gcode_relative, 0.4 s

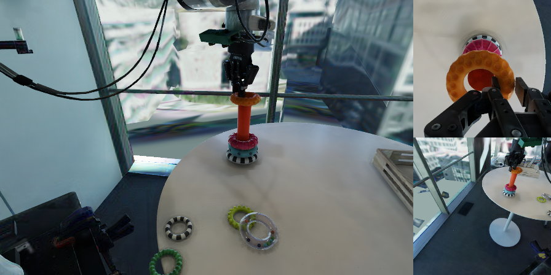R 687 42 220, -2 0 -100, 14 99 -1, 25. Camera 204 -418 428, 53 70 -48, 78 -62 -3

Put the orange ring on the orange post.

G91 G1 X0.6 Y-0.6 Z-0.1 A0.0 B0.0 C0.0 S0.1
